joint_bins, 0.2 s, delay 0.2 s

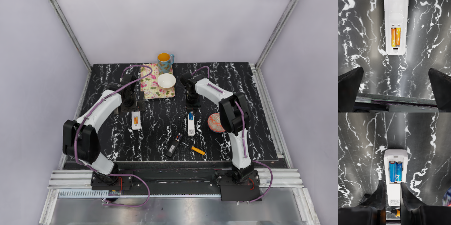R joints 29 124 99 -60 3 31, 351 -95 54, 11 -1 -99, -4 -100 0, 22. L joints -18 90 73 -54 -9 -24, 308 218 137, 35 4 -94, 13 -99 0, 100. Camera -176 14 958, 50 1 -86, 0 -100 -1

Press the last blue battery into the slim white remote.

128 128 128 128 128 128 55 128 128 128 128 128 128 255
